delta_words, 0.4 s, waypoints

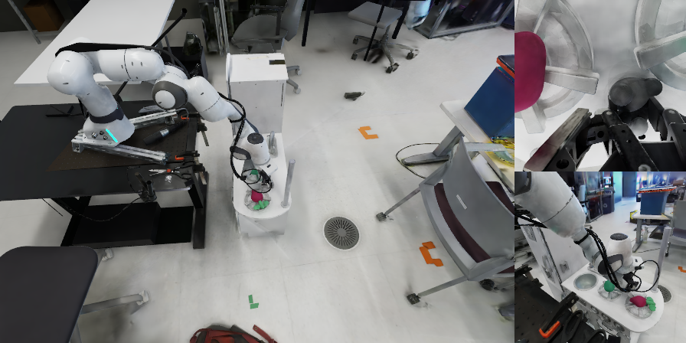R 49 1123 755, 19 98 -2, 14 0 99, 34. Camera 1137, -1 80 60, 100 1 0

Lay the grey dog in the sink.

R left 1 away 1 tipaway 0 close 34
